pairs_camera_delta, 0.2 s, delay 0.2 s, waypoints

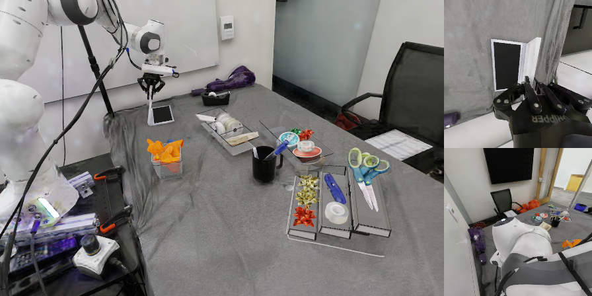R -359 -256 1291, -22 84 49, -92 -2 -38, 10. Camera 618, -7 -82 -57

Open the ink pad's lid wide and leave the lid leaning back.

position x=+4 y=+20 z=-30 rotation rx=-0.1 ry=-10.7 rz=-11.3 grip=-10
